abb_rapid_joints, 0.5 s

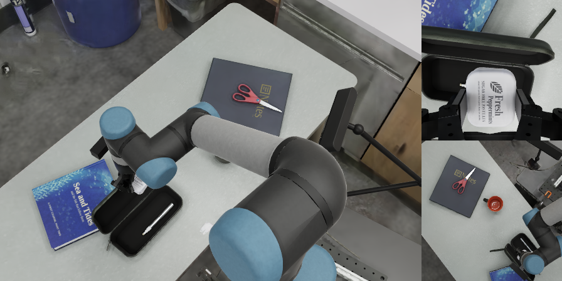R joints -196 -82 118 -126 -90 -14, 495 -4 203, 0 0 -100, -3 -100 0, 46. Camera 51 342 1304, 26 -43 -86, -85 -52 0
MoveAbsJ [-196.2,-82.0,117.9,-125.8,-90.2,-14.4], vmax, fine, tool0;
g_MoveTo 46.1;

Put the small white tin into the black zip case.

MoveAbsJ [-193.5,-80.9,120.0,-129.0,-90.2,-10.1], vmax, fine, tool0;
g_MoveTo 6.1;
